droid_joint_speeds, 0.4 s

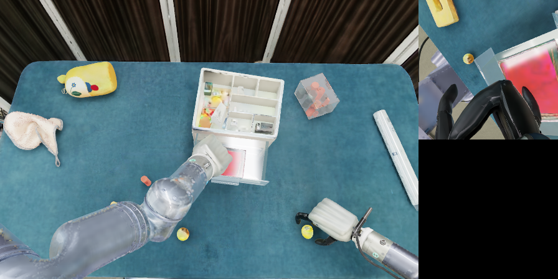R joints 29 -85 -14 -44 -118 70 35, 294 -298 24, -46 49 -74, 74 68 -1, 57, tips -30 90 120, -43 137 134, -38 81 81, -50 80 67, -57 81 48. L joints -122 -74 12 -84 -75 14 111, 408 -3 175, -40 9 -91, 73 -56 -38, 95, tips 21 73 137, 31 154 143, 32 78 86, 43 79 71, 57 78 60. Camera 244 -17 863, 36 0 -93, 2 -100 0

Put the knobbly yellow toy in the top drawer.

[-0.04, -0.14, -0.01, 0.24, 0.00, 0.06, 0.07, 1.00, 0.015, 0.019, -0.030, 0.000, -0.039, -0.007, 0.000, 0.000, 0.000, 0.000, 0.000, 0.000, 0.000, 0.000, 0.000, -0.09, 0.44, 0.03, -0.37, 0.00, -0.02, -0.06, 0.00, 0.000, 0.000, 0.000, 0.000, 0.000, 0.000, 0.000, 0.000, 0.000, 0.000, 0.000, 0.000, 0.000, 0.000, 0.000]
